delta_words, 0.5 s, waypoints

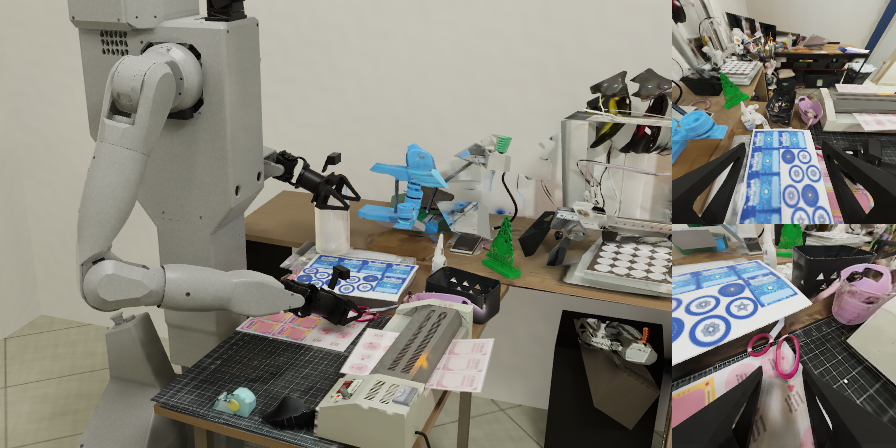R 42 902 1814, 70 46 55, 61 0 -79, 46. L 40 669 2002, 86 37 -34, -36 -1 -93, 89. Camera 933, 0 34 94, 100 0 0

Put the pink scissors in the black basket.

R left 7 up 40 near 9 tipnear 20 ccw 19 tipright 6 open 1 L right 0 tipaway 0 close 1
